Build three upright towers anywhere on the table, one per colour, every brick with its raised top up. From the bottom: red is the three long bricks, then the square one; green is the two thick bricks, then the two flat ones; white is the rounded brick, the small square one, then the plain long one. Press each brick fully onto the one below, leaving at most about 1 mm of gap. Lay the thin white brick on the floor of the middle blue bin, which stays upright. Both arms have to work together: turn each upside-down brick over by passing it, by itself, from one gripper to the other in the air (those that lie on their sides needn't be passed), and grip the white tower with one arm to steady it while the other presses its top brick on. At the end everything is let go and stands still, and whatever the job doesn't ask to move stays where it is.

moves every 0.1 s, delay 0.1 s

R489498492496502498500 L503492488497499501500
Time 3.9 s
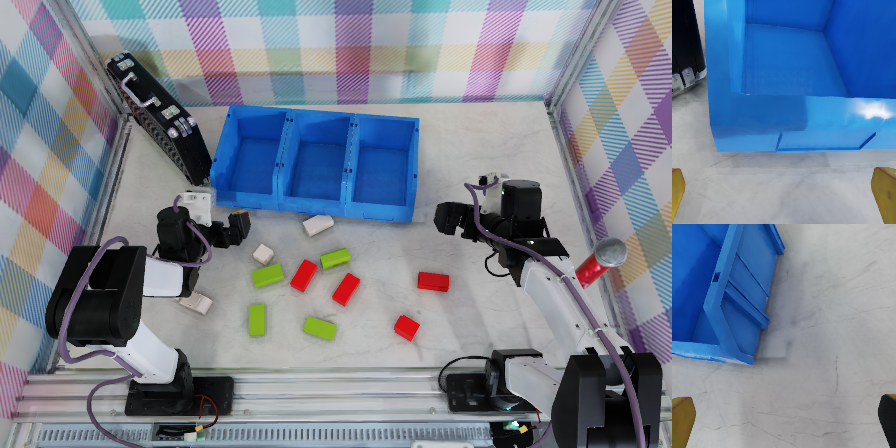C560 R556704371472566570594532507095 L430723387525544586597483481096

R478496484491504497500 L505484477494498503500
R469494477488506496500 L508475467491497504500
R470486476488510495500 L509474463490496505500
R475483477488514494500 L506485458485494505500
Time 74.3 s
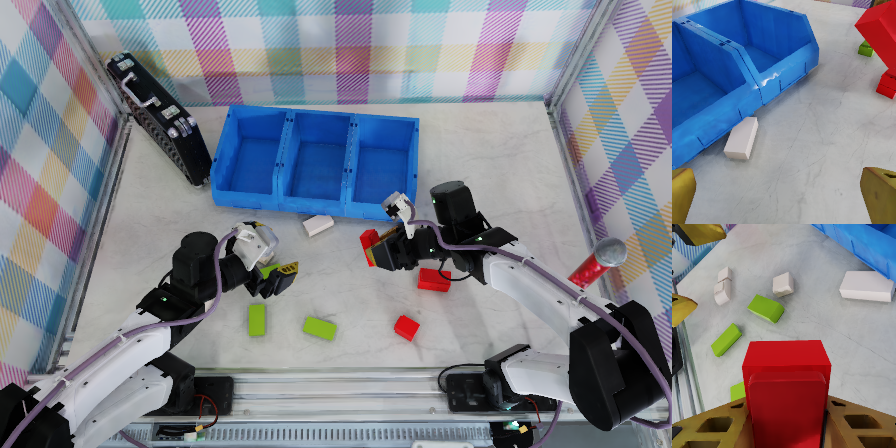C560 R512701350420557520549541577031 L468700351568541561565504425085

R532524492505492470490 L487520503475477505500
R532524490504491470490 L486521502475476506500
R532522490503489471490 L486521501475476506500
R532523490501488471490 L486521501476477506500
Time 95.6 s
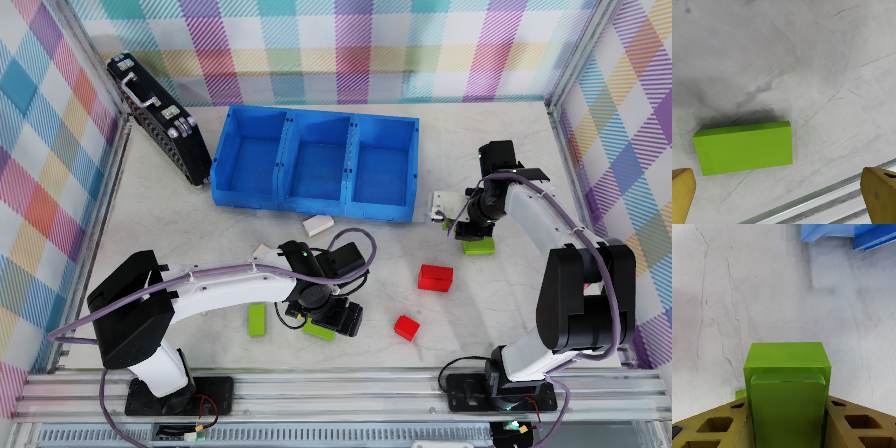C560 R559717372481595524510477597031 L489725322513599500593488465085

R522514479482491490490 L481516498499495512500
R520512478483493492490 L483512498499496510500
R519512481484494493490 L483511497499496510500
R516511481485495494490 L483511497498497510500
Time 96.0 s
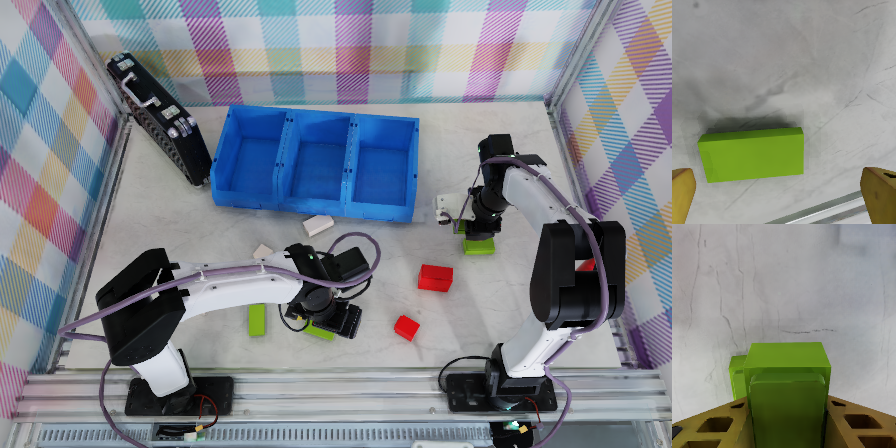C560 R565721373491599514501486599031 L488727323509600501594492466085

R513510480487496496490 L483511497498497510500
R511509480488498497490 L484511496498497509500
R510510480489499498490 L486508496498498507500
R510511481489499498490 L490504497499499505500
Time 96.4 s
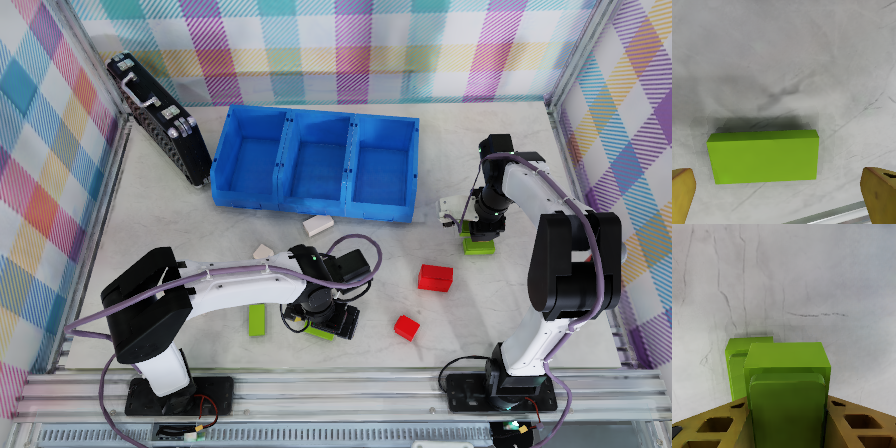C560 R568723373496599510498490599031 L486729322504600501595496468085

R509512481489499499490 L493503497499500503500
R508511481490499499490 L495503498
R505509482490499500490 L497502498
R504507482491499500490 L498502499
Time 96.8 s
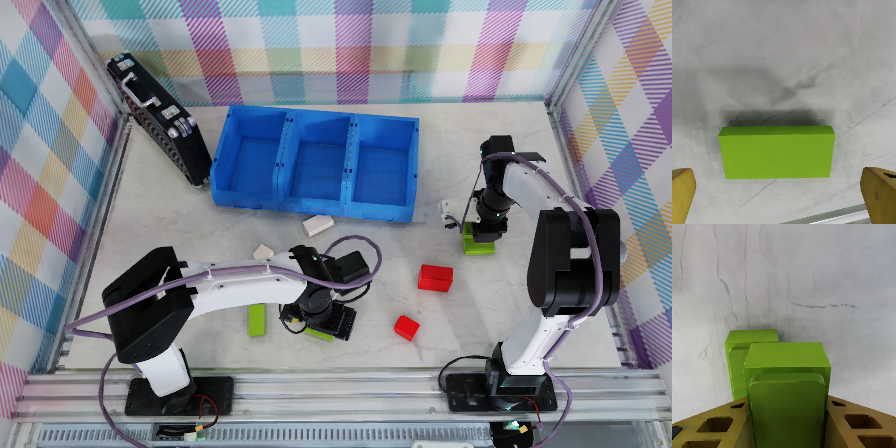C560 R570724373498600509497491600031 L484730322501600500595499469085

R503507482491500501490
R503507482491500501490
R502507482491500501490
R502506482491499501490
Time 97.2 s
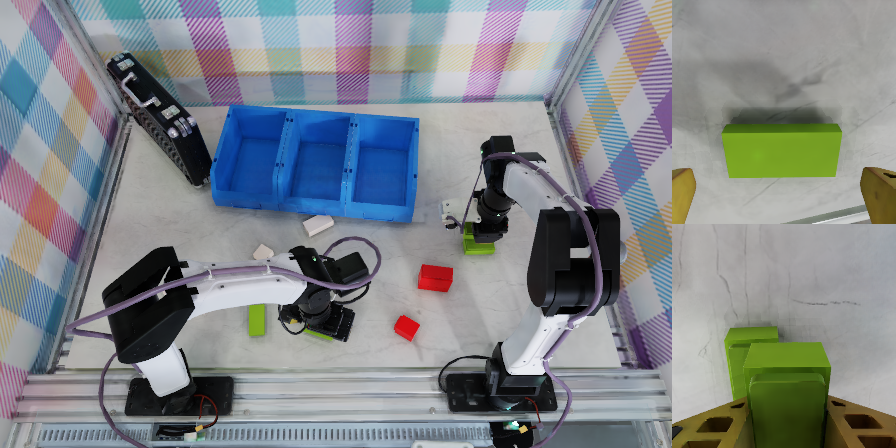C560 R570725373499600508497492600031 L484730322500600500595500469085

R501504484492499501490
R500503487494500501490
R499502491496500501490
R498501494
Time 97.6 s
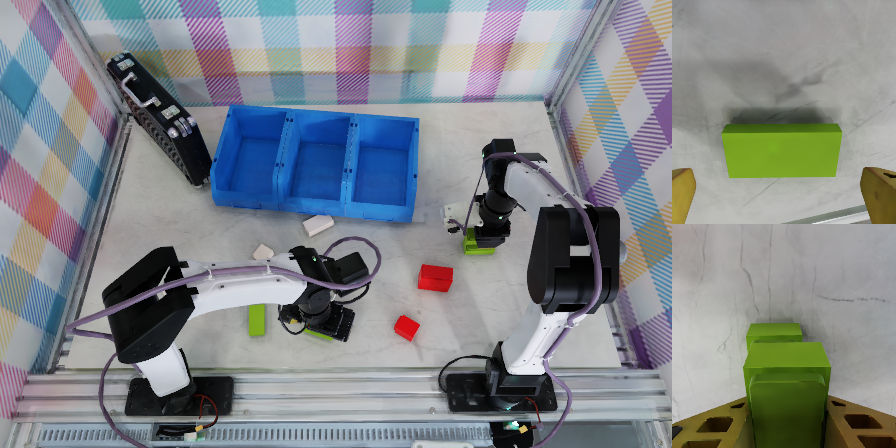C560 R571726369499600502497498600031 L484730322500600500595500469085

R499501497
R499501498
R499501499
hold
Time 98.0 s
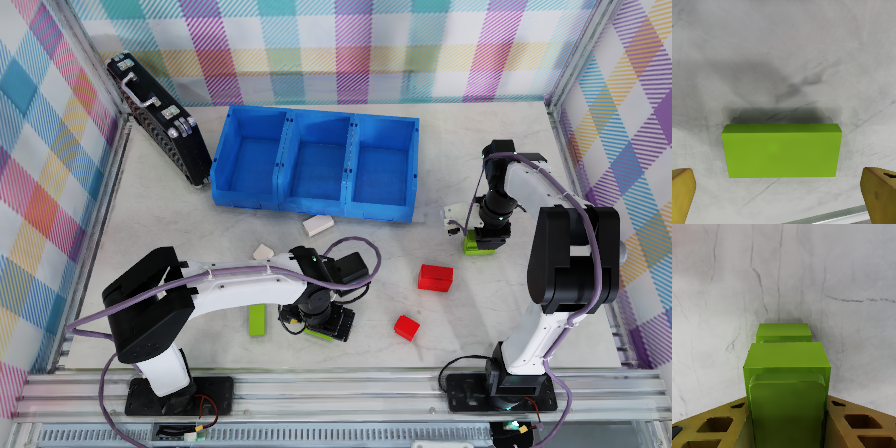C560 R571726368499600501497499600031 L484730322500600500595500469085

hold
hold
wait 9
R501502501 L501504500
R502504501500501499490 L501508500
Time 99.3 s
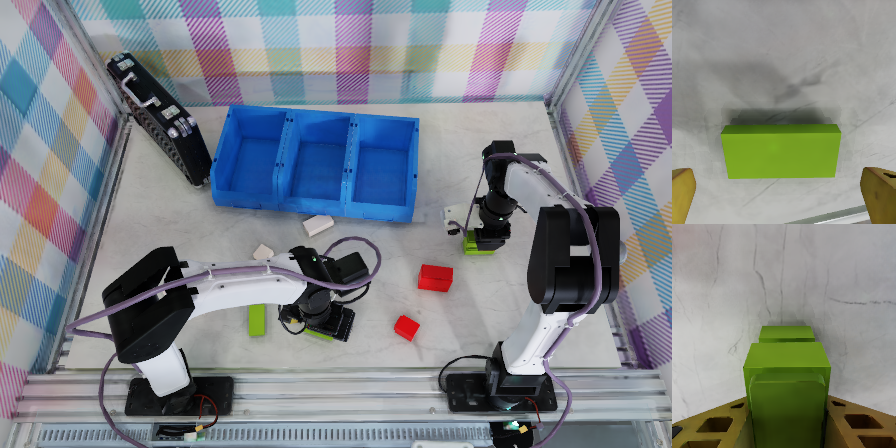C560 R571726368498600500497500600031 L484730322501600500595499469085

R503505501 L501510500
R502504502 L502509500
R503503504 L502509500
R504503505 L502509501
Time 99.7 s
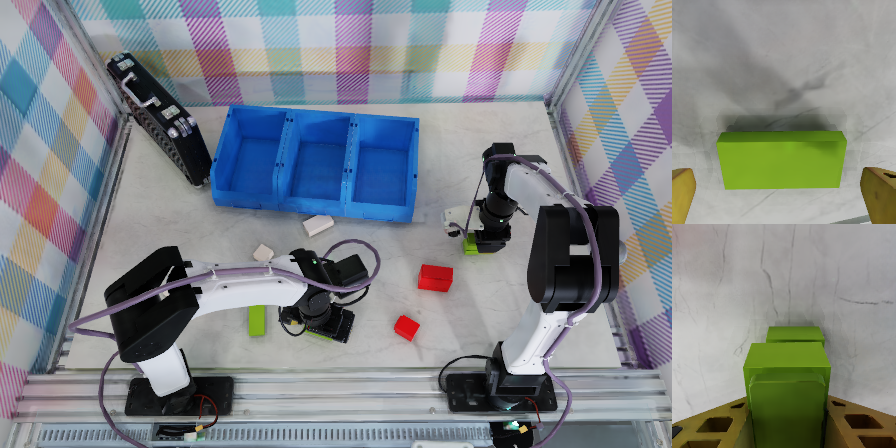C560 R571727367498600499497501600031 L484733322501600500595499468085

R504504505 L501510500
R504505505502501498490 L502511500
R503504506503500498490 L502508500
R503503507503500498490 L502505500
